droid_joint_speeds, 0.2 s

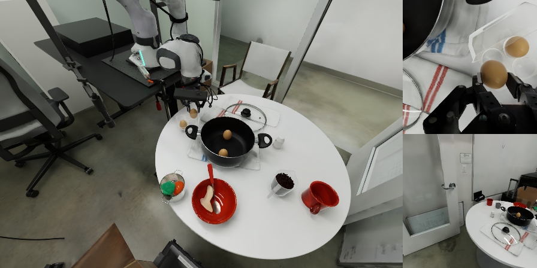R joints -20 38 -2 -147 -41 185 -99, 366 -83 105, 0 2 -100, -88 -48 -1, 38. Camera 775 -556 631, -40 53 -75, 79 61 1

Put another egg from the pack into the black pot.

[-0.66, -0.46, 0.69, -0.14, 0.14, -0.45, -0.18, 1.00]
